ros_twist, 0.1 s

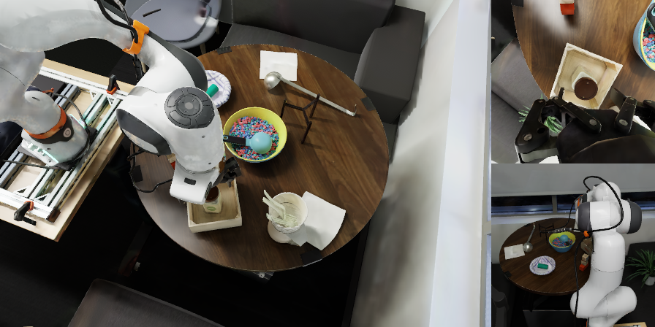R 569 -53 107, 0 0 -100, 65 76 0, 88. Camera 738 -277 817, -15 41 -90, 93 36 1

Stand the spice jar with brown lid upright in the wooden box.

twist: {linear: {x: -0.035, y: 0.003, z: 0.201}, angular: {x: 0.00, y: 0.00, z: 0.00}}
gripper: {position: 0.088}
